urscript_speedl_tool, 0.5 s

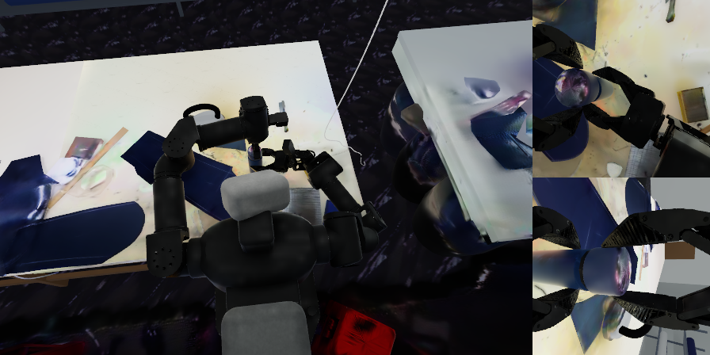R -78 1118 660, -92 32 21, 23 0 97, 59. L -65 1045 661, 0 100 -1, 19 -1 -98, 62. Camera 1210, -2 89 46, 100 2 0

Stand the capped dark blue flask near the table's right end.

speedl(in_tool([0.000, 0.000, 0.000, 0.00, 0.00, 0.00]), a=5) # right
rq_move(145) # right
speedl(in_tool([-0.001, 0.000, 0.008, 0.00, 0.00, 0.01]), a=5) # left
rq_move(101) # left
